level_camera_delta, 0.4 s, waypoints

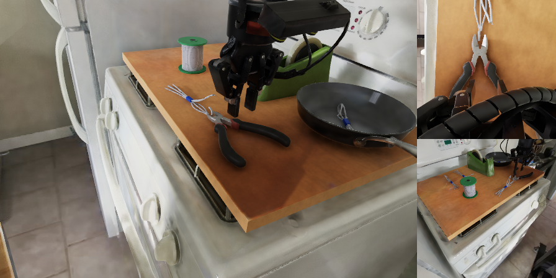R 67 218 430, 0 100 4, 80 -2 60, 36. Camera 336, 3 56 83, 100 -5 0

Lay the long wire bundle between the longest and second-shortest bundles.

R413507608507503508499
